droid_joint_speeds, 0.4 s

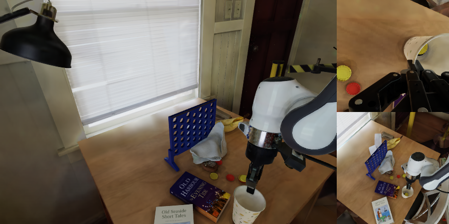R joints -20 2 27 -155 19 159 -1, 412 65 105, 2 15 -99, 15 98 16, 6. Camera 444 526 605, 41 -78 -47, -90 -43 -6

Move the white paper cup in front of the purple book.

[0.00, 0.00, 0.00, 0.00, -0.02, 0.00, 0.01, 0.66]
